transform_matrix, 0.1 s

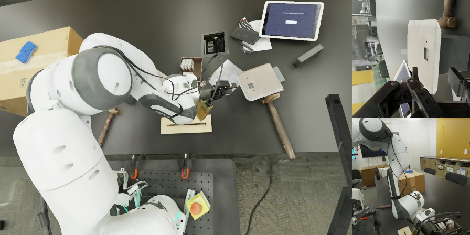R 513 -277 142, 29 -89 -35, -11 33 -94, 47. Camera 147 -203 954, 28 20 -94, 3 -98 -20
matrix: -0.951 -0.112 0.288 0.513 -0.309 0.328 -0.893 -0.277 0.006 -0.938 -0.346 0.142; gripper: 0.047

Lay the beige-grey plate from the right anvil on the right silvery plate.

matrix: -0.950 -0.112 0.290 0.513 -0.311 0.320 -0.895 -0.278 0.008 -0.941 -0.339 0.141; gripper: 0.045
